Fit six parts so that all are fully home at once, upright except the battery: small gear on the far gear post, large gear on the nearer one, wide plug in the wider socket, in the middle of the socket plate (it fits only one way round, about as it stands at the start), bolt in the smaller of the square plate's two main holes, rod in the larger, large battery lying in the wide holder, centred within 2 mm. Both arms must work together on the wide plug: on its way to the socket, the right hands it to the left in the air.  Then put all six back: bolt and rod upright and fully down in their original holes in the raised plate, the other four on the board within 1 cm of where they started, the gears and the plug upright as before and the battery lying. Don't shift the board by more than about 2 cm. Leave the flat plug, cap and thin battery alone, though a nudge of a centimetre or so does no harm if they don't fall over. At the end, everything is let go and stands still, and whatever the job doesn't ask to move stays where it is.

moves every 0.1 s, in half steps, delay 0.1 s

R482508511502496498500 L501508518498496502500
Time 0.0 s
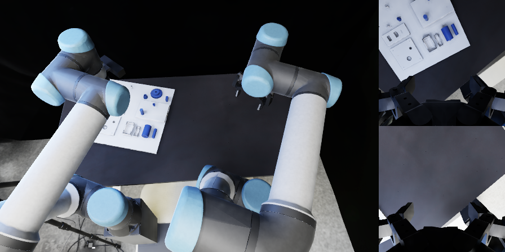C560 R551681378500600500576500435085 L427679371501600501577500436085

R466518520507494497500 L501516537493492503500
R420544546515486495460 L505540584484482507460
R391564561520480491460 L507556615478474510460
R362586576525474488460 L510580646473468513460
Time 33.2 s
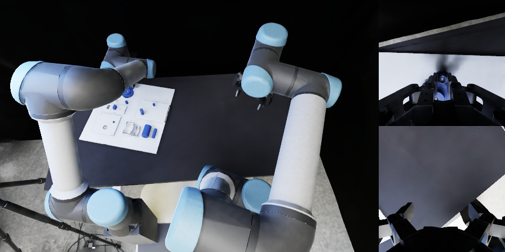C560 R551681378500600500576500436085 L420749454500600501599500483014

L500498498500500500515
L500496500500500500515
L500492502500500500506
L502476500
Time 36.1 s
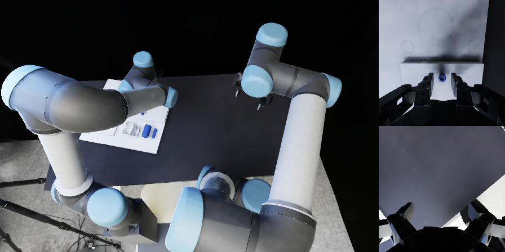C560 R551681378500600500576500436085 L453746423500600501598500480028

L498510498500500502491
L498508498500500502491
L500506500500500502492
L500506498
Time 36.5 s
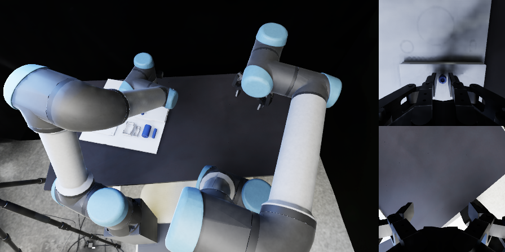C560 R551681378500600500576500436085 L452747423500600501598500480019

L500504498
hold
hold
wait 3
L500498500500500500481
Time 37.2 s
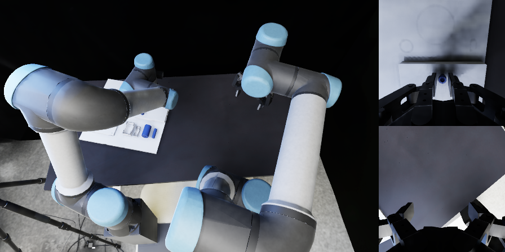C560 R551681378500600500576500436085 L452747423500600501598501480019

L500496500500500500481
L500496500500500500482
L500494500500500500488
L500486500500500498488
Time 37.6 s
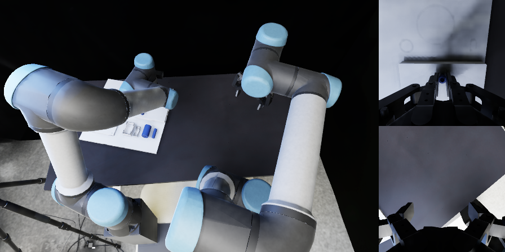C560 R551681378500600500576500436085 L452747423499600501598501480011

L500478500500500498488
L500452500
L500432500
L492436497
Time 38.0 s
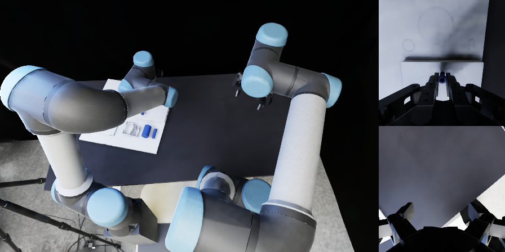C560 R551681378500600500576500436085 L452741422500600500598500480011

L485458493
L445482476
L412492459
L373500440
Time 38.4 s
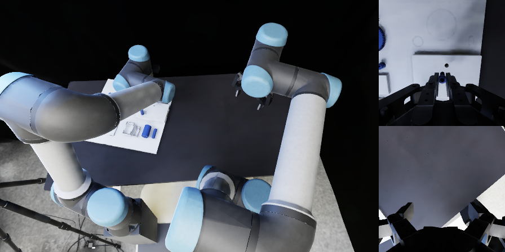C560 R551681378500600500576500436085 L444736419500600500598500480011

L364500434
L354512429
L354522429
L370534435
